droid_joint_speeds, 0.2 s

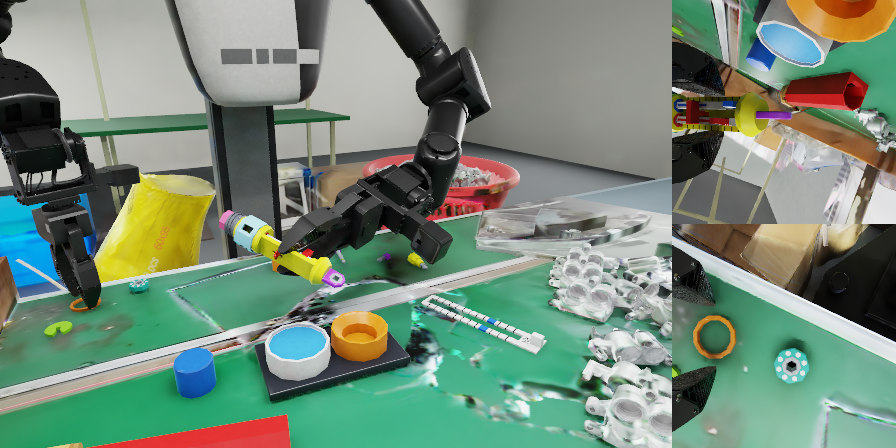R joints 59 -49 -8 -126 57 -1 60, 98 -358 13, 0 1 -100, 90 43 0, 61. L joints -21 37 -60 -85 139 27 -8, 365 -78 141, 33 -93 -16, 40 -1 91, 33. Camera 835 -222 366, -85 39 -34, 42 91 -2

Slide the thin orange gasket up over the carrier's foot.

[-0.05, 0.00, 0.05, 0.05, 0.01, 0.00, -0.02, 0.35, 0.00, 0.00, 0.00, 0.00, 0.00, 0.00, 0.00, 0.82]
